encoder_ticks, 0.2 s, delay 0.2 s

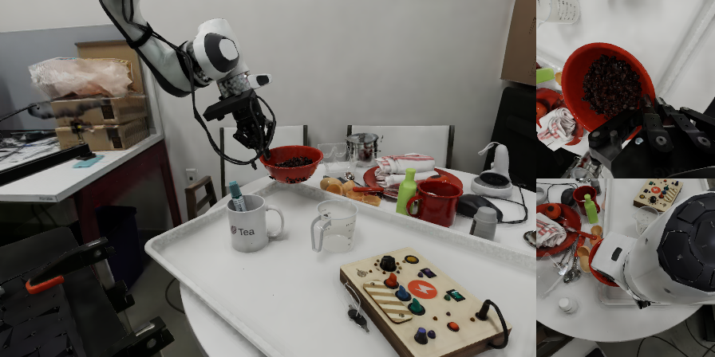R joints 46 53 -25 -93 1 144 5, 652 237 130, 16 -27 -95, -40 86 -31, 4. Camera 155 -369 396, 59 71 -39, 75 -66 -7
2569,2646,1765,989,2057,3682,2101,4

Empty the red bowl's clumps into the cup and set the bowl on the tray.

2590,2600,1748,950,2039,3651,2100,0
